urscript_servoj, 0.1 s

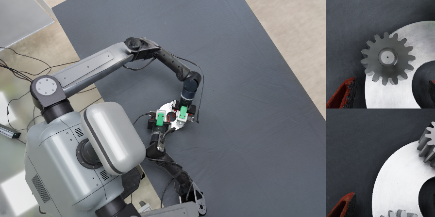R joints -9 153 -46 -86 -74 53, 289 20 32, 45 55 -70, 77 -64 0, 57. L joints -18 171 -105 -15 69 78, 367 -33 29, -45 -43 -78, -69 72 1, 56. Camera 246 -61 1231, 6 9 -99, 86 -52 0
servoj([-0.1530, 2.6644, -0.8048, -1.4979, -1.2957, 0.9208]) # right
rq_move(81) # right
servoj([-0.3078, 2.9794, -1.8250, -0.2617, 1.2062, 1.3681]) # left
rq_move(86) # left

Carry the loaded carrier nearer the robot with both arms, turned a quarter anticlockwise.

servoj([-0.1598, 2.6649, -0.8216, -1.5032, -1.2860, 0.9072]) # right
rq_move(80) # right
servoj([-0.3006, 2.9839, -1.8317, -0.2549, 1.1987, 1.3785]) # left
rq_move(85) # left
